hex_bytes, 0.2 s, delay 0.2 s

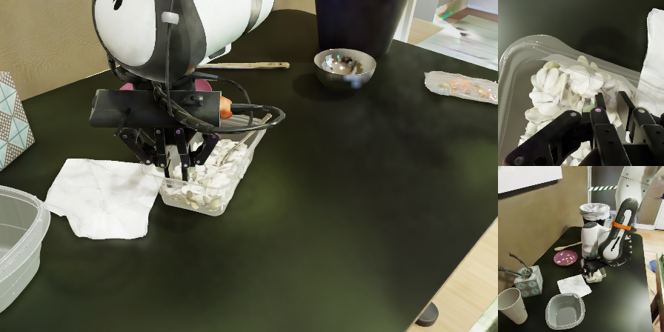R -105 395 472, 0 100 0, -100 0 2, 19. Camera 435, -1 62 78, 100 1 0

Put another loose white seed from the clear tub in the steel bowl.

7F07DF6478087FF7FDFFF
